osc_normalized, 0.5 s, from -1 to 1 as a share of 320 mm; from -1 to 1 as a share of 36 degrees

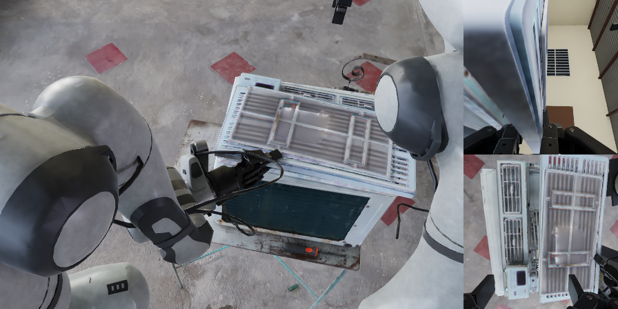R 595 -193 622, -25 8 -97, -95 20 26, 88. L 366 -65 411, 52 -85 -4, 2 -4 100, 23. Camera -114 30 1152, 55 0 -83, 0 -100 0

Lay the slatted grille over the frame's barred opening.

[0.000, 0.000, 0.000, 0.000, 0.000, 0.000, -1.00, -0.004, -0.001, -0.043, -0.007, 0.002, 0.023, 0.99]
